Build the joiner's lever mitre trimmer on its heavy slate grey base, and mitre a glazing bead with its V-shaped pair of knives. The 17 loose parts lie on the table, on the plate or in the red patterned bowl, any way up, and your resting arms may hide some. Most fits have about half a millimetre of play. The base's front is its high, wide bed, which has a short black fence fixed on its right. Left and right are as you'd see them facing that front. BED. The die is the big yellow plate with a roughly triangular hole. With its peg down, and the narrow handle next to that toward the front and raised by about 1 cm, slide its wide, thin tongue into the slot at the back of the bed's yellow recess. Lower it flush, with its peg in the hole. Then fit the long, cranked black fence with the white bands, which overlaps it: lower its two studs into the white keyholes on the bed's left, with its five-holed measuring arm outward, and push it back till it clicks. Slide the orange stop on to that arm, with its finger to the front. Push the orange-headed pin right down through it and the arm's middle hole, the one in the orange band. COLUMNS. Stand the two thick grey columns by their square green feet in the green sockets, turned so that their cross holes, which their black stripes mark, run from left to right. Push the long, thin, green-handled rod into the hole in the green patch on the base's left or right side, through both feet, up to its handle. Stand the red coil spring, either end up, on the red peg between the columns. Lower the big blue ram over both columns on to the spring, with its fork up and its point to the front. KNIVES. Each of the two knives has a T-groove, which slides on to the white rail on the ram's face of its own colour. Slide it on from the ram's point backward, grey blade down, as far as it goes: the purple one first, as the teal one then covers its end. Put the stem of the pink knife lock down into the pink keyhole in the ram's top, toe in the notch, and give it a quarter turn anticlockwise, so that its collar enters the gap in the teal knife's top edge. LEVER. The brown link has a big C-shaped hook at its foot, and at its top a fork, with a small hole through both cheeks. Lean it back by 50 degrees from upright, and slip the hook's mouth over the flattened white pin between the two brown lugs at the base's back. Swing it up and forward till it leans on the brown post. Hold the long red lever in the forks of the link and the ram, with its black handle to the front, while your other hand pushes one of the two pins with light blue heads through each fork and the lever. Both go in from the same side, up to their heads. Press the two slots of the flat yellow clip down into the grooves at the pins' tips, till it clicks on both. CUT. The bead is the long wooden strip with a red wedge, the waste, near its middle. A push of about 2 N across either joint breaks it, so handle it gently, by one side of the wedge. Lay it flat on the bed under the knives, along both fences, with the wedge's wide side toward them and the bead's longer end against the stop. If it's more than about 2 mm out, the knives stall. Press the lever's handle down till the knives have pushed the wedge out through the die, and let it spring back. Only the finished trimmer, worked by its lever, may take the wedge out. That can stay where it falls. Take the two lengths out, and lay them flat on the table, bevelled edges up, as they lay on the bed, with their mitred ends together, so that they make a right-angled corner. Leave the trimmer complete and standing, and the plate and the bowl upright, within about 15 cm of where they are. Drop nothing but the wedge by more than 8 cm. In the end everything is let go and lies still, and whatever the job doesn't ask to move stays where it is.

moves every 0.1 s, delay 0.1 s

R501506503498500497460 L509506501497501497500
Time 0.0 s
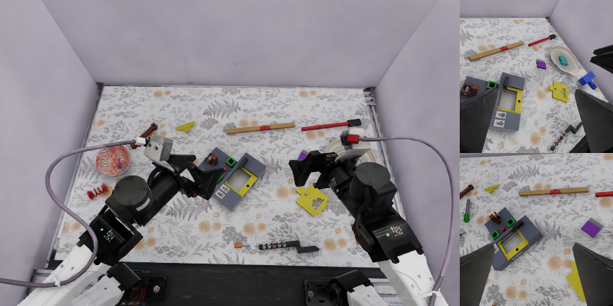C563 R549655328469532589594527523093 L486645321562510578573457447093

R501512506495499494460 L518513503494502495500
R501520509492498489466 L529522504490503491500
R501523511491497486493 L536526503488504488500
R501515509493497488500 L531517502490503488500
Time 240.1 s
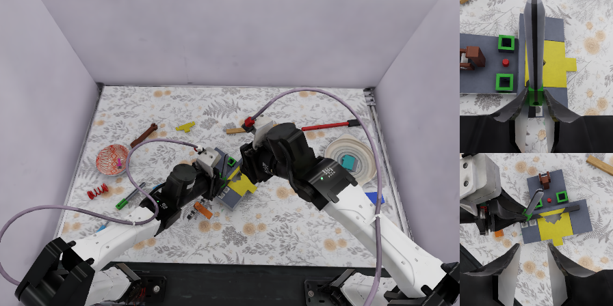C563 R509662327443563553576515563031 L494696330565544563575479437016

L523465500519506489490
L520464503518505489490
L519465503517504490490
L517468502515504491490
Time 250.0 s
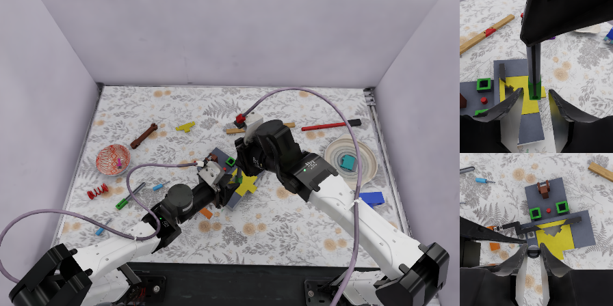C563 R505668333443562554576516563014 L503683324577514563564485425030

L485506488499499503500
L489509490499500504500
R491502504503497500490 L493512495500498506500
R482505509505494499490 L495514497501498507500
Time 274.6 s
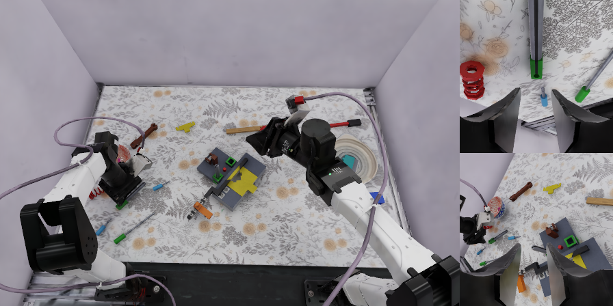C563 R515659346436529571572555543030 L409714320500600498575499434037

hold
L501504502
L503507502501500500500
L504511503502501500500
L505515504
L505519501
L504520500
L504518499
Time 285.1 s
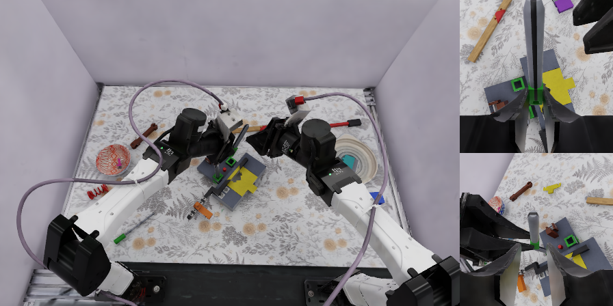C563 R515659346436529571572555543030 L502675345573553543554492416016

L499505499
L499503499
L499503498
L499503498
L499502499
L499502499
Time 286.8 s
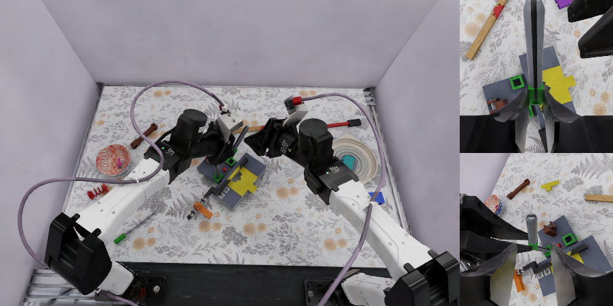C563 R514662347437532570573555541039 L502677345573555542554492416016

R488492515503501502500
R487489514505500503500
R487488514505500503500
R487489515505500503500
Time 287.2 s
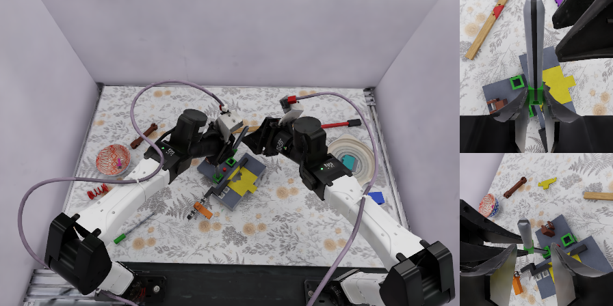C563 R513664350437534570573555539039 L502677345573555542554492416016

R487490514504500502500
R488489514504501502500
R489489513504501502500
R490489511504501502500
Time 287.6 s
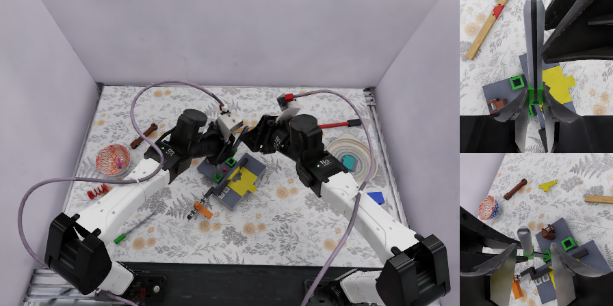C563 R511665352437533570573555540039 L502677345573555542554492416016

R491490510504500502500
R492490509504500502500
R492489509504500502500
R492489508504500503500
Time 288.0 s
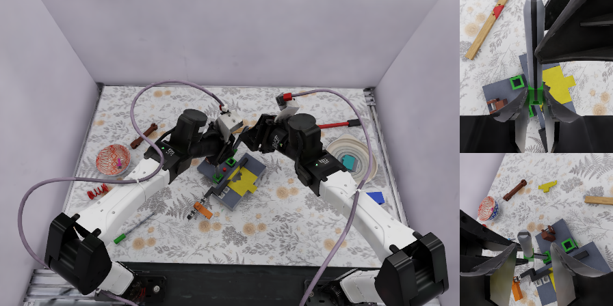C563 R511665352437534570573555539039 L502677345573555542554492416016

R492489508504500503500
R493490507504500502500
R496493505503501501500
R498496503
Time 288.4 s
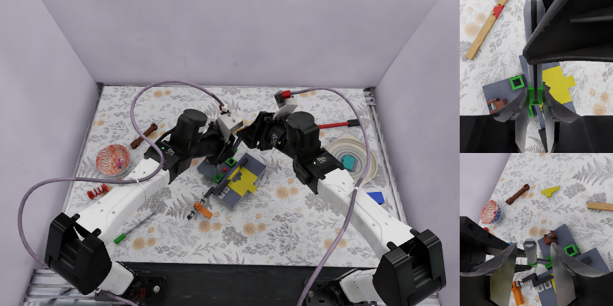C563 R509663354436531571572555541039 L502677345573555542554492416016

R500498501
hold
hold
hold
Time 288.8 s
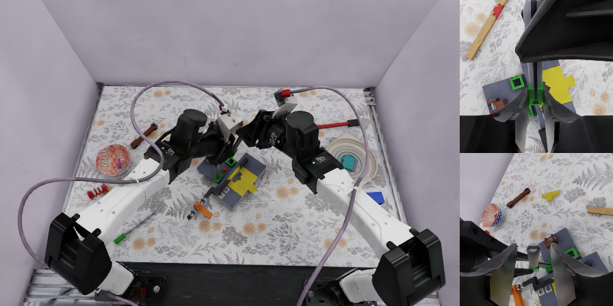C563 R509662355437529572573555541039 L502677345573555542554492416016

hold
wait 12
R501501499499499500461
R501501499499499500461
R500501499499499500474
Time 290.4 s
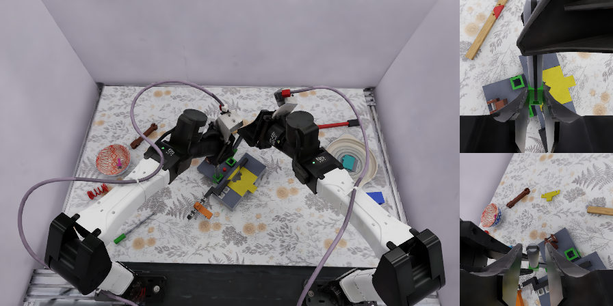C563 R509662355437529572573555541020 L502677345572555542554492416016

R501501500500500500488
R501501500500500500488
R501501500500500500488
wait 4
L500499500500500500516
L500499500500500500516
L500499500500500500515
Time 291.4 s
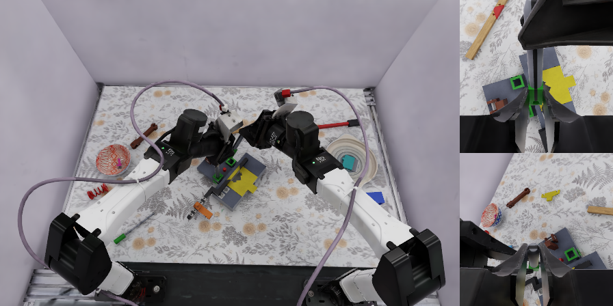C563 R509662354437529572573555541014 L502677345572555542554492416022

hold
hold
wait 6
L495497499
L491494497
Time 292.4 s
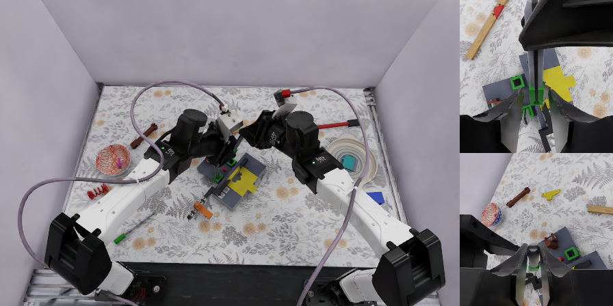C563 R509662354437530572573555541014 L502677345572555542554492416030

L487490494
L483487490
L480487489
L480489487
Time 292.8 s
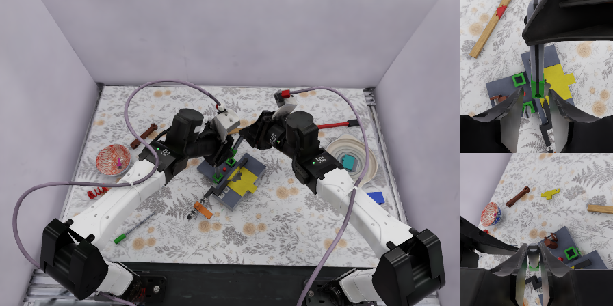C563 R509663354437530572573555541014 L499673344572554543555493417030

L484496488498502501500
L488502489498503501500
R497503501503498498490 L491508492499505501500
R495508502505496495490 L492510495500507501500
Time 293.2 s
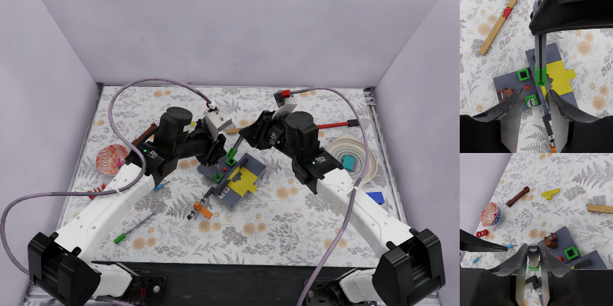C563 R509663354437530572573555541014 L495669342572553545555495417030

R491515503509493492490 L492511499502509501500
R489521504512491489490 L493510501504511501500
R486528504514489487490 L493512503507514501500
R484529504515488485490 L494514505510516500500
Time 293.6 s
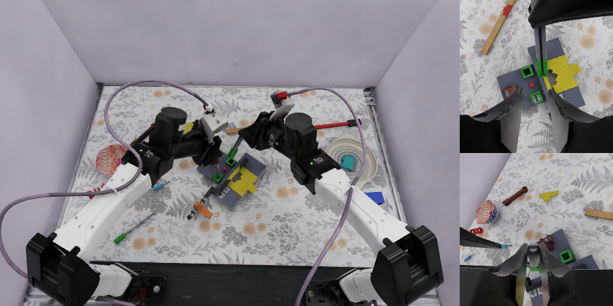C563 R508665355435529571573548548014 L492670343574553542550499414030

R483526503516488486490 L492517507514519500500
R484522503517488486490 L492520509516521499500
R485521502517488487490 L492522509518523499500
R485522502517489487490 L492523509520523498500
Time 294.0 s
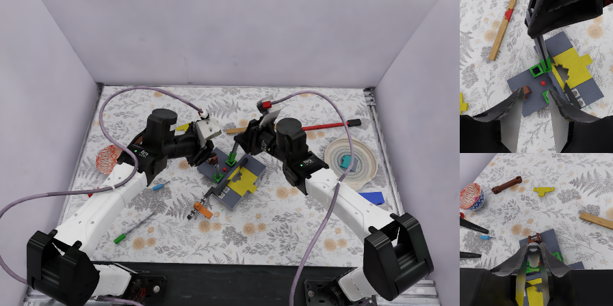C563 R504673356432529567573533560014 L488674345579548538538510408030

R486520502516489488490 L493526506520522498500
R487520502515490489490 L494527504519521497500
R489517501514491491490 L495524502518519497500
R490515501513492492490 L496522502517518496500
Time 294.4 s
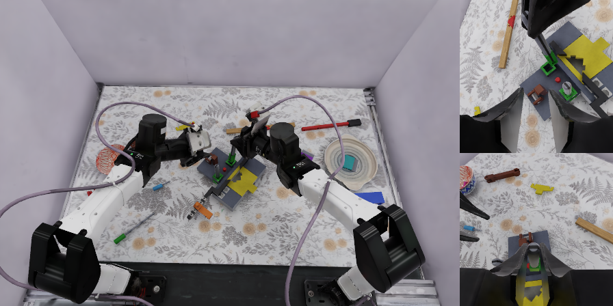C563 R501679356429528564570518570014 L484680347585541532523527406030

R490513500511493493490 L495522499516516496500
R490512500510493493490 L495522498515515496500
R491511500509494494490 L495523495514514496500
R492512499508495494490 L494523494514513496500
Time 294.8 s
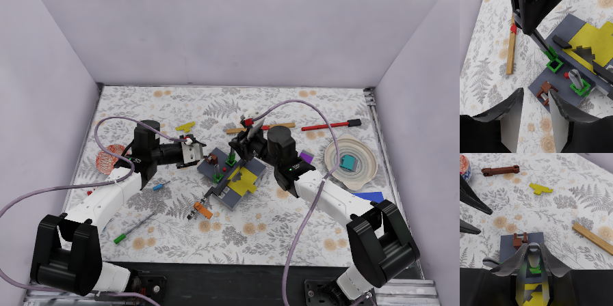C563 R500682356427527563566507574014 L482686348589535528512541410030

R493515499506496495490 L494524492514513496500
R494516499504497496490 L493524491514513496500
R495517500502497497490 L493524489514513495500
R496516500502498498490 L493523487514512495500
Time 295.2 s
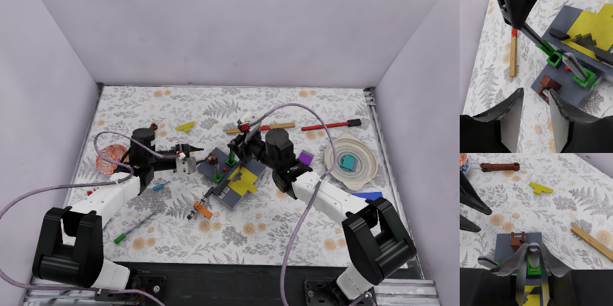C563 R499684356426526562564502576014 L479691347592529525506554416030

R496513500 L495518488510510496500
R497512500 L497515488509509496500
R496510500 L498512489508508496500
R496509500 L497515488505507496500
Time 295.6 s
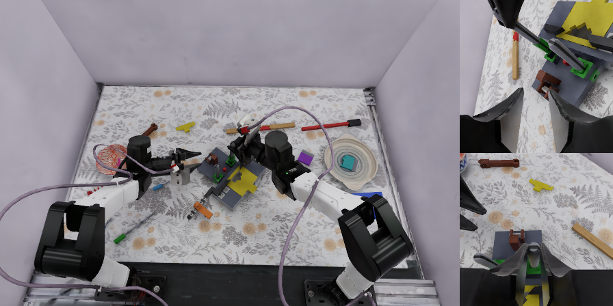C563 R499687356426526562564501577014 L477695346595524522502564423030

R496509500 L496517487503506497500
R497508499 L497515488503506497500
R497508499 L497514488502506497500
R497508499 L497515488501506497500
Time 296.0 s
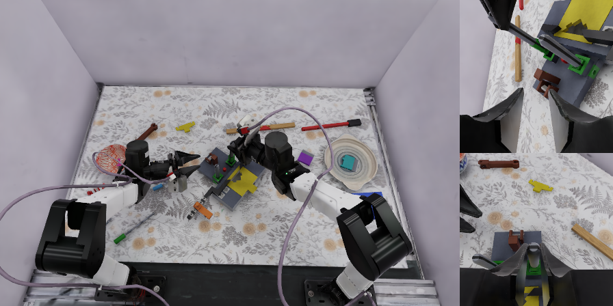C563 R499687356426525562564501577014 L476697344596521521500570429030

R497508499 L497516487500505497500
R497507499 L498515488499505497500
R497505499 L499513489497504497500
R498501499 L500511491496503497500
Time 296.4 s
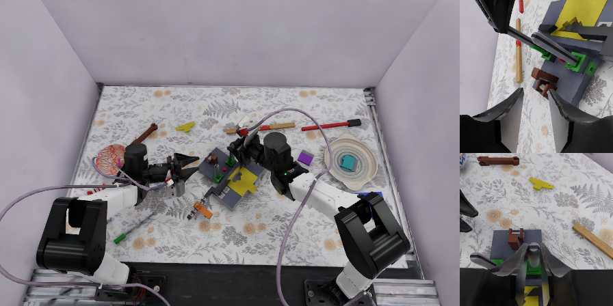C563 R498689356425526561563500577014 L475698343596519519499573432030

L499510491495503498500
L499511491495503498500
L499512491494503498500
L499512491494502498500
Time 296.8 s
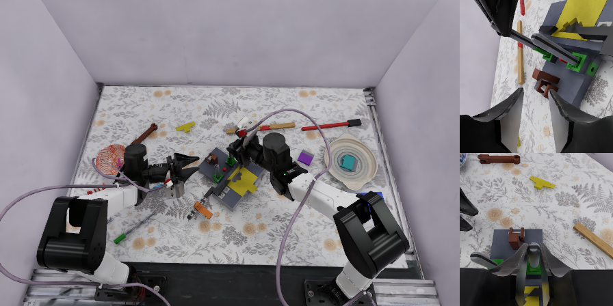C563 R498690356425527561563499578014 L475698343597518518499574433030

L500510493495501499500
L501505495497501499500
hold
hold
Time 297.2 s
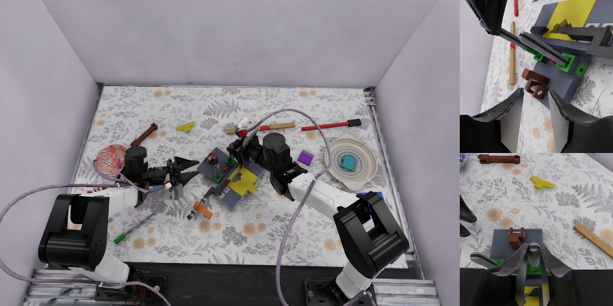C563 R498690356425527561563499578014 L475701341597518516499572430030

hold
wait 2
R501499501
R502498501500499501490
R502498500500497501490
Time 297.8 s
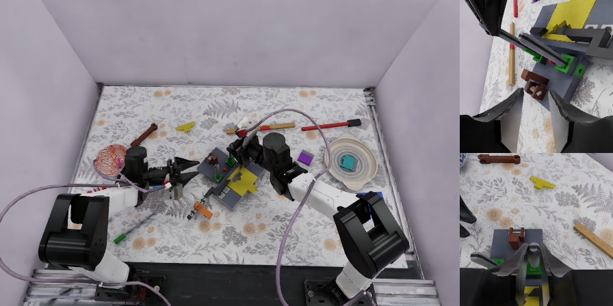C563 R498690356425527561563499578014 L475701341597517516499571430030

R502498500501497502490
R501498500501497501490
hold
R502500501
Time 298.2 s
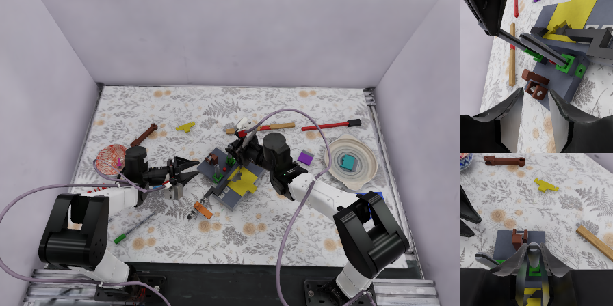C563 R497689355423525558560499580014 L475701341597517516499571430030

R504501502
R504501503
R504501503
R504501503
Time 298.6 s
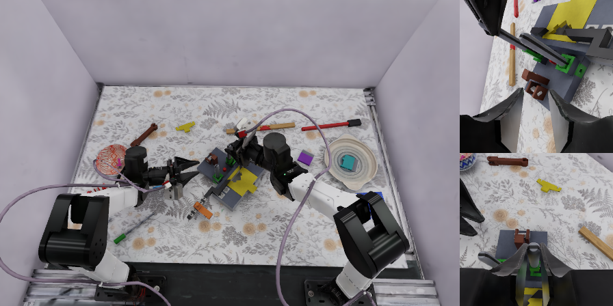C563 R497689355422525557559500581014 L475701341597517516499571430030

R503501502
hold
hold
hold
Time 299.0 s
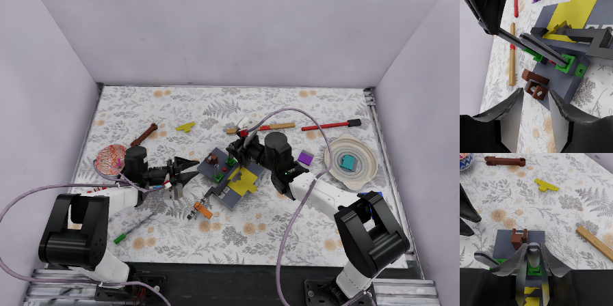C563 R498689355423525558560499580014 L475701341597517516499571430030

hold
R499500499499501500490
R499499499499502500490
R499499499499504500490
R500498499499505500490
R500498499499504500490
R500498499499504501490
R499496498
R499496498
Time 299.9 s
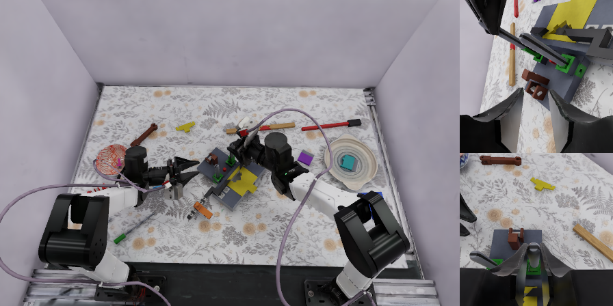C563 R499689356424525560562499579014 L475701341597517516499571430030

R498497498
R499497497
R499497497
R499497497
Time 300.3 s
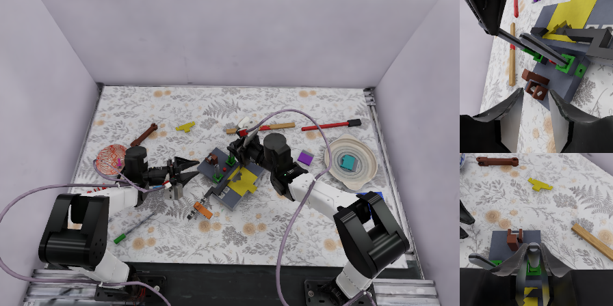C563 R499689356426525562564499577014 L475701341597517516499571430030

R499497498
R500496499
R500497500
R500498500
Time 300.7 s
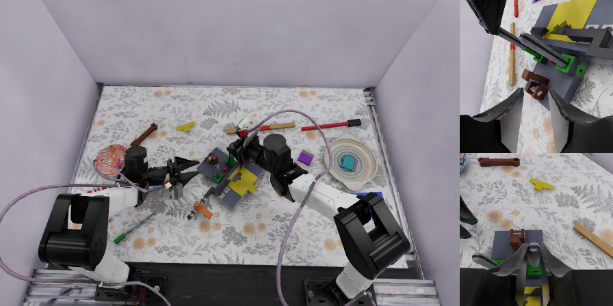C563 R498689356426525562564500577014 L475701341597517516499571430030

hold
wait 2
R501501501500498499490
R502502502500497499490
R501502502500495499490
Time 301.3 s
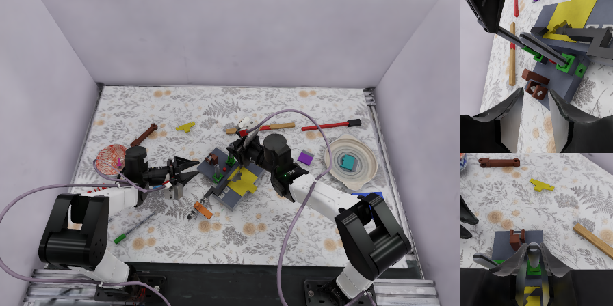C563 R498689355425525562564500577014 L475701341597517516499571430030

R500502502501494499490
R500501502501494499490
R500501504502494499490
R500501505502495499490
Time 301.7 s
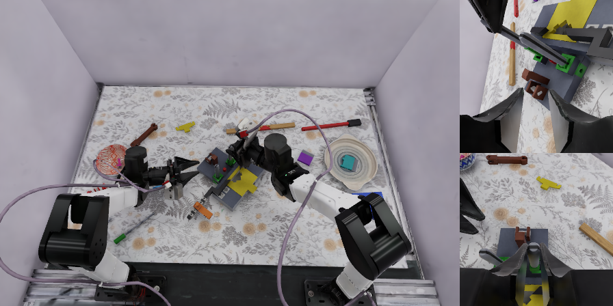C563 R498689354422526557560502580014 L475701341597517516499571430030

R500501506502497499490
R500501507502498499490
R500501508
R501501508
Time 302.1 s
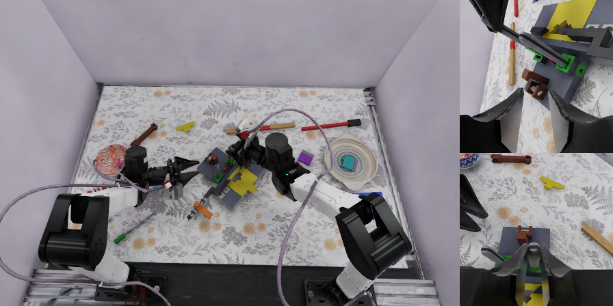C563 R497689353421526555558501582014 L475701341597517516499571430030

R501502507
R501505505
R500506502
R499504501
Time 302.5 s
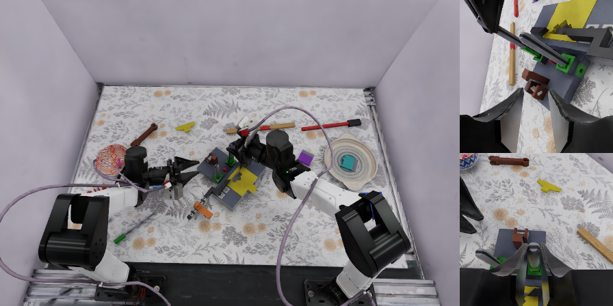C563 R498689355421525555557500582014 L475701341597517516499571430030

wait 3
R499499499500501501490
R498499498500503501490
R499500499500504501490
R500500499500506501490
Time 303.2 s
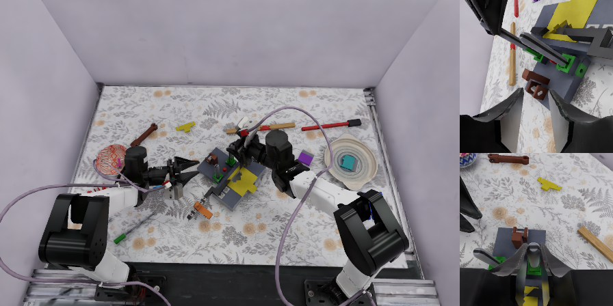C563 R498689356421526555557499582014 L475701341597517516499571430030

R501500500500506501490
R501500499500507502490
R502501499500506502490
R502502498500505502490
